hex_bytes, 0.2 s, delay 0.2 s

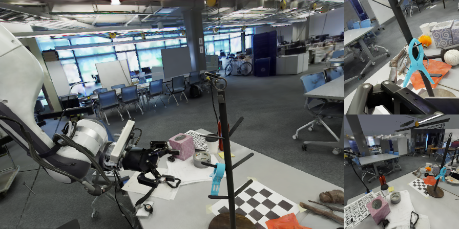R -32 307 444, 96 19 -19, -25 37 -90, 87. Camera 609, -5 31 95, 99 16 0

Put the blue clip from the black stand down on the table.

7E78158448757FD781000
